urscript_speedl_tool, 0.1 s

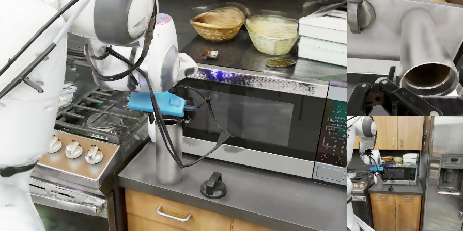R -14 601 1061, 7 95 30, -96 -2 29, 89. Camera 780, 0 47 88, 100 0 0

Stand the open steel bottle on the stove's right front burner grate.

speedl(in_tool([0.000, -0.001, 0.005, 0.00, 0.00, 0.00]), a=5)
rq_move(0)
